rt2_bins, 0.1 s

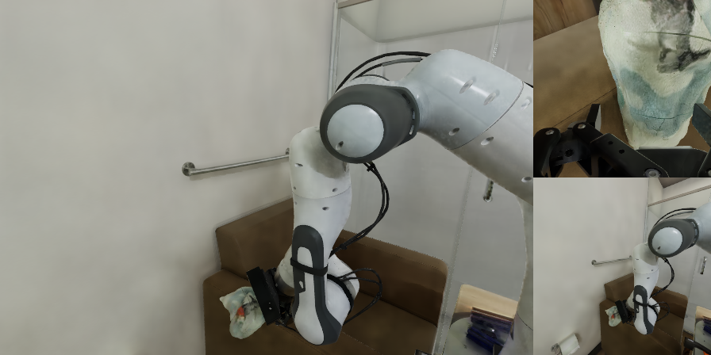R 553 1 -108, 50 -19 -85, 80 -28 53, 87. Camera 126 529 456, 64 -74 -23, -75 -66 2

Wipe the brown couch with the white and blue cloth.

0 130 128 126 128 128 128 0
